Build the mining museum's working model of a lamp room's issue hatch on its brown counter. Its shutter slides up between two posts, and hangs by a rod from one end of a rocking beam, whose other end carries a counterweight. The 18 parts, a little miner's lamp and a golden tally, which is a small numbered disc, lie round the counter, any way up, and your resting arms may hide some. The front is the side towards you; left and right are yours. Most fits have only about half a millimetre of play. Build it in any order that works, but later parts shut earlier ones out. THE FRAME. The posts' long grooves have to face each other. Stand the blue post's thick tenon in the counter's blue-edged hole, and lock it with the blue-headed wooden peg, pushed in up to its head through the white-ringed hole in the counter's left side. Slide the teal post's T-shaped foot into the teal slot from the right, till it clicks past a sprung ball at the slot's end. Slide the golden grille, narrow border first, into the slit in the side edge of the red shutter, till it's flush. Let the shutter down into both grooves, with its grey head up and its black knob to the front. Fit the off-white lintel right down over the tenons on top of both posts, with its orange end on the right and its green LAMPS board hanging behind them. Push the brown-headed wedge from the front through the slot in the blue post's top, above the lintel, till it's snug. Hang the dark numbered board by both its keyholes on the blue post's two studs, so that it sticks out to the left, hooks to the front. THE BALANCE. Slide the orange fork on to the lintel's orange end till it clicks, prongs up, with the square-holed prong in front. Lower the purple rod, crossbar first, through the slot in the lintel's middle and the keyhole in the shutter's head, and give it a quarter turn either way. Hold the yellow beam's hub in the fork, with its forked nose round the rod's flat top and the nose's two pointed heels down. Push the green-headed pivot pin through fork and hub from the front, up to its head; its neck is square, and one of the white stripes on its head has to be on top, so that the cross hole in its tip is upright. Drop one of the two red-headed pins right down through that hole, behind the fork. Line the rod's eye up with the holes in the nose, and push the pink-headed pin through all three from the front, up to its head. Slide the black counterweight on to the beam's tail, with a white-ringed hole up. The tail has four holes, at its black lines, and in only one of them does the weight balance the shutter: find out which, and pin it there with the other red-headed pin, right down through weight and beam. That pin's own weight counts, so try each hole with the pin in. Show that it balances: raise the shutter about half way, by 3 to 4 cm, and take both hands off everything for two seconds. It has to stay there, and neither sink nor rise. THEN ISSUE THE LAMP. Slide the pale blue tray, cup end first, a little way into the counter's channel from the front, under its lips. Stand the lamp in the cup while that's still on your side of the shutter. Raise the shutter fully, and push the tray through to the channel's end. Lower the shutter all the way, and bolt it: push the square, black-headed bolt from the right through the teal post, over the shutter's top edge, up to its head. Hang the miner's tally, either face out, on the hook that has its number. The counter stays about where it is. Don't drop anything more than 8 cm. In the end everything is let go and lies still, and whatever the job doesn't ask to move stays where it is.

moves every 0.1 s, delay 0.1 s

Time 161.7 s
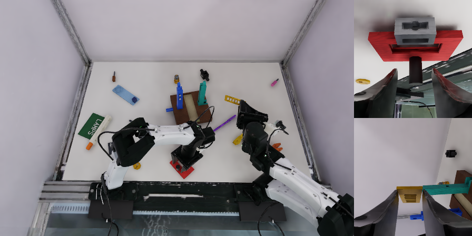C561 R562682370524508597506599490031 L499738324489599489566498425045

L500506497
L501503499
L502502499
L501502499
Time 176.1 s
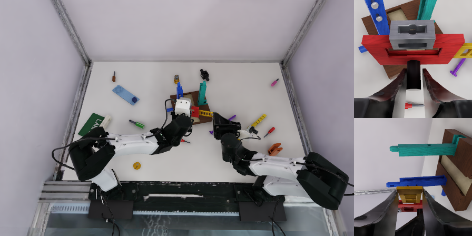C561 R538699367504511599507599489032 L507708372530535589595489472018

R497498500
R498499500
R498499500
hold
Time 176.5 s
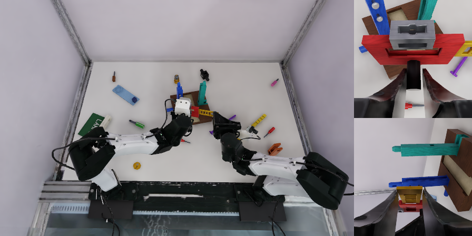C561 R538698367504510599506599490032 L507708372530535589596489473018

R499502500
R499503499
R499503500
R500503500
R500502500
R500502500
R500502499
R500502500
hold
R501502500
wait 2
R498501500
R497500501500499500490
R496500502
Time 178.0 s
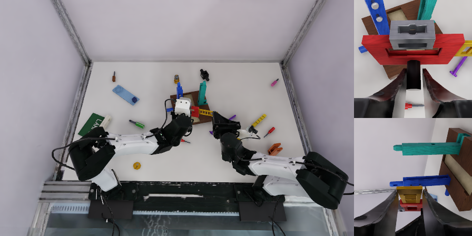C561 R537698367504510599507599490032 L507708372530535589595489472018

R497499504
R493499503
R491499503
R491499503
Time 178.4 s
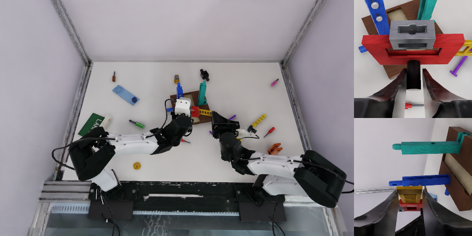C561 R536699368503510599507599490032 L507708372530535589595489472018

R492499503
R492500503
R493499502
R493499502
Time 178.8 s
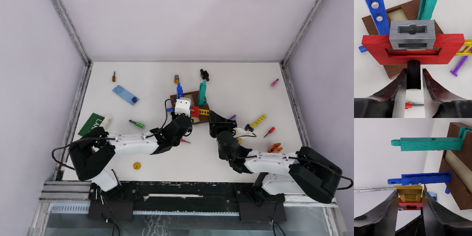C561 R533699369502510599507599490032 L506708372530535589596489473018

R493499502
R493500502
R492500502
R492500501
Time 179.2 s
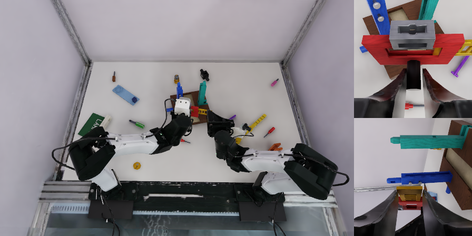C561 R531699370502510599508599490032 L506708372529535589596489473018

R493500501
R492500501
R491500501
R492500501
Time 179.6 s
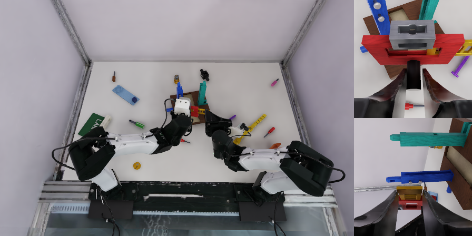C561 R529699371502510599508599490032 L506708372529535589596489473018

R492501501
R492501501
R492501501
R491501501
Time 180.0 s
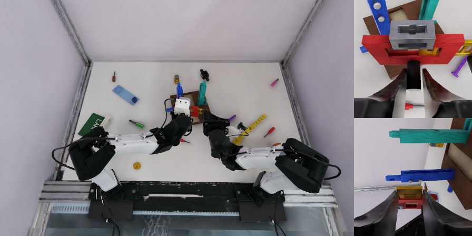C561 R527700371502510599508599490032 L506708372529535589596489473018

R491501501
R492501501
R494501500
R497501500
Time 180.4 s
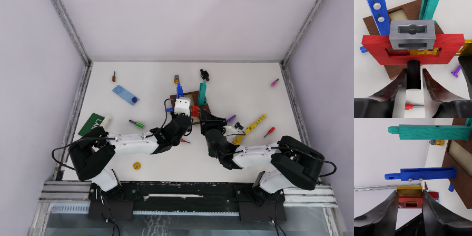C561 R524700372502510599508599490032 L506708372529535589596489473018

hold
hold
hold
hold
R500501500499500500523
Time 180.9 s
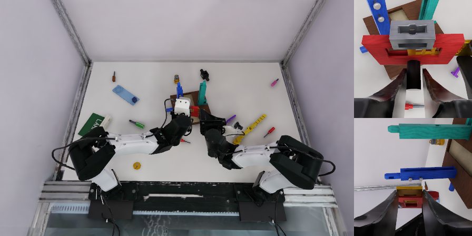C561 R524700372502510599507599490032 L506708372529535589596489473018

R500500500499500500523
R501500500500500500522
hold
R502498501
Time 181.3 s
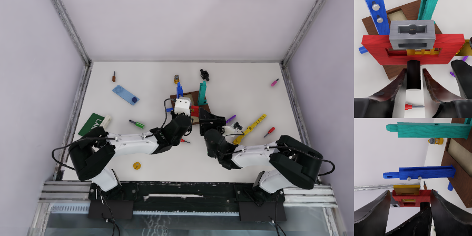C561 R524700372502510599508599490053 L507708372530535589595488472018

R501498501
R502498501
R501498500
hold
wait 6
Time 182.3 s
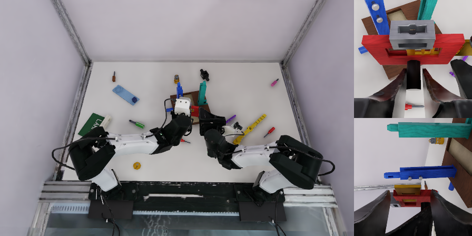C561 R523700372502510599507599490053 L507708372530535589595488472018

hold
R508500499
R514499498
R516499497
R517502496
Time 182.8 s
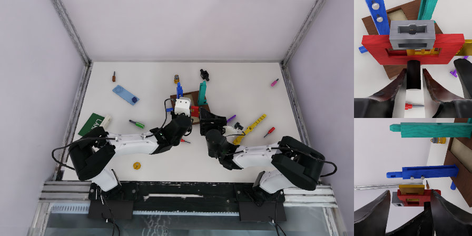C561 R525699371501509600506599491053 L507708372530535589595489472018

R515505497498500497500
R514508497497500496500
R514509497497500495500
R513510497497500495500
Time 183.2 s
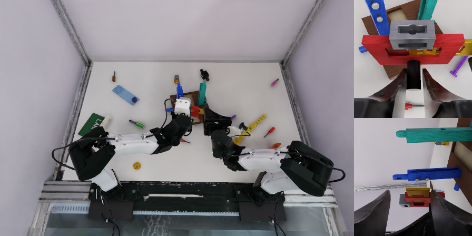C561 R528696370501508600503600492053 L507708372530535589595489472018

R512510500498500495500
R511511503497500495500
R509513503497500494460
R506511501497500495460
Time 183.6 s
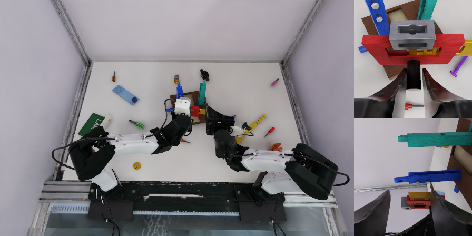C561 R531696371502508600503600492048 L507708372530535589595489472018

R504511499497499495460
R504511499497499495485
R504511499498500495492
R504512499498500495500
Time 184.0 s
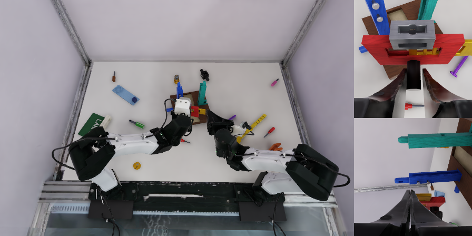C561 R531696371501508600503600492000 L507708372530535589595489473018

R504511500498500495500
R502508500498500497500
R501505501
R500504500
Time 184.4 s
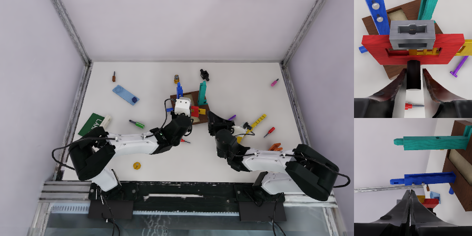C561 R532698371501510600506599490000 L507708372530535589595489473018

R499502500
hold
hold
hold
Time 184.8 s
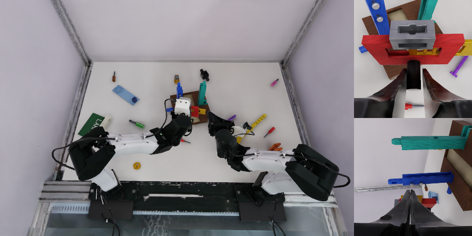C561 R532699371501510599507599490000 L507708372530535589595489473018

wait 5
R499500500
R499500500500499500500
R497501500
R496500499
R496500499
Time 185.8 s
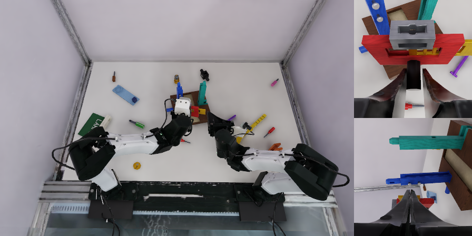C561 R532700371501511599508599488000 L507708372530535589595489473018

R497498499
R498496500
R498495500
R498495500
R498496500
R499496500
R498496500
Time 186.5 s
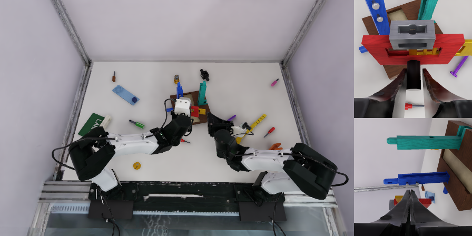C561 R532700371501512599509599488000 L507708372530535589595489473018

R499497500
R499498500
hold
hold
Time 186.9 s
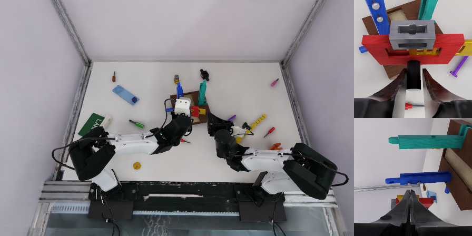C561 R531700371501511599508599489000 L507708372530535589595489473018

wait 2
R499499501500500500500
R498500501
R497499501500499501500
R496498502
R495497502
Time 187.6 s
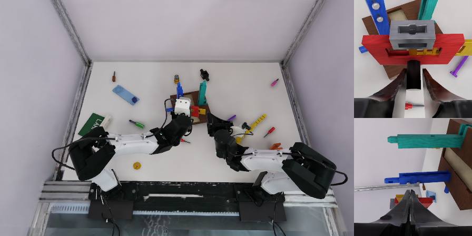C561 R531700371501511599508599489000 L507708372530535589595489473018

R492497502
R491499502
R490499502
R491499503
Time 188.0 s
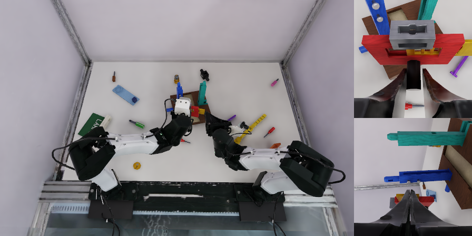C561 R529700371500511599508599489000 L507708372530535589595489473018

R492498503
R493498503
R493498503
R493498503
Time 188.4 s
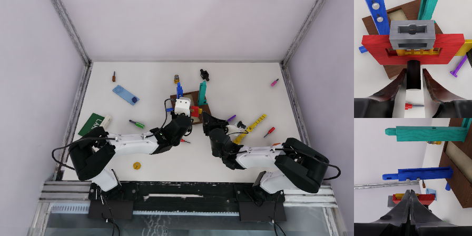C561 R526701372499512599509599489000 L507708372530535589595489473018

R493498503
R493498503
R493498503
R495498502
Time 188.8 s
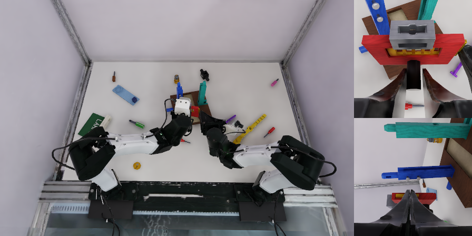C561 R524701373499511599508599489000 L507708372530535589595489473018

R498498501
R500498500
R501498501
R501498501
R501498501
R501498501
R500498501
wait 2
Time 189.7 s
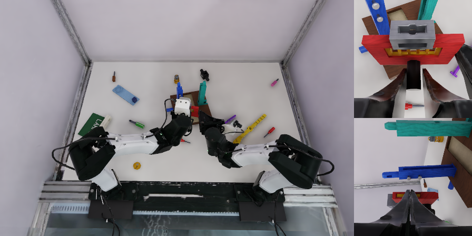C561 R523701373499511599508599489000 L507708372530535589595489473018

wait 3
R506504497498498497500
R512507495497496493500
R522509495495494488500
R532513495494493483500
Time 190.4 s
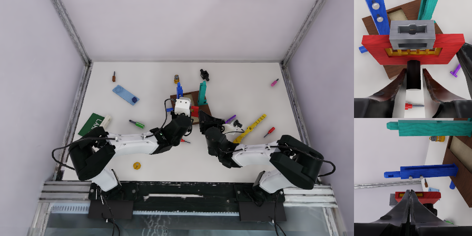C561 R523699373499511599507599489000 L507708372530535589595489473018

R532519501492492476500 L500496503499497502490
R525524505490490471500 L500491506499493504490
R518527506488489469540 L505478511500490504490
R514527505488488470540 L510467515501489503490
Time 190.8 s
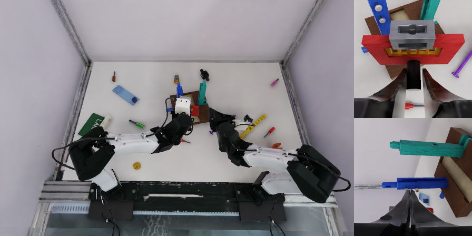C561 R534699375499515599522596486003 L506706373527535590596490475018

R510518504490488475540 L511471513501490503490
R509511503492488479517 L508475514501489504490
R510509503493488480514 L506478516500488506490
R512508502493488480507 L505477520500486507490
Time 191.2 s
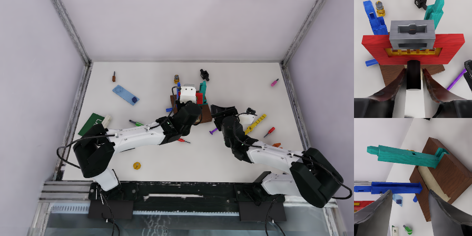C561 R540705378497525597545587479054 L511692380516531594599490486018

R507506500494490485500 L503485514500489506490
R509505500494489484500 L497487518500486507490
R513505500493488482500 L493490524500484509490
R515504500494489483500 L494491525500484509490
